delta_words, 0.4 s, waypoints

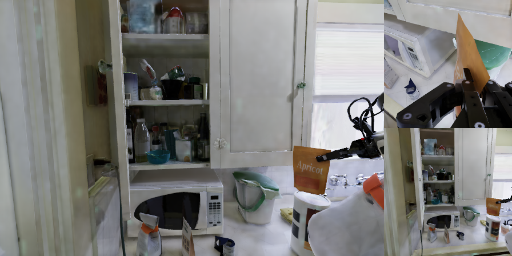R 502 195 709, -63 43 65, 76 15 63, 6. Camera 611, 0 10 100, 100 1 0

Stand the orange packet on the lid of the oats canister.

R right 28 down 2 away 8 tipnear 1 ccw 1 close 6
